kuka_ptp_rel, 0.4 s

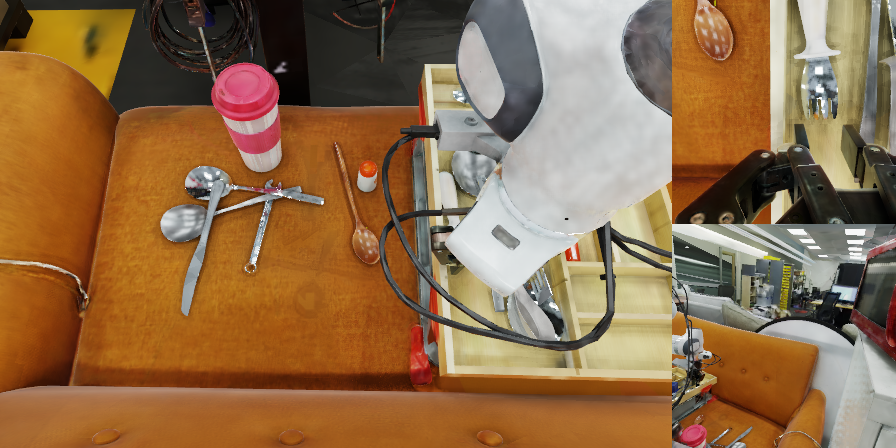R joints 23 72 -8 -82 16 148 16, 609 174 144, -8 -1 -100, 18 98 -3, 30. Camera 776 -18 634, -45 7 -89, 17 99 0

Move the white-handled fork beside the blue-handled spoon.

PTP_REL {A1 0.24, A2 -0.32, A3 0.34, A4 -1.96, A5 0.20, A6 1.68, A7 -0.07}
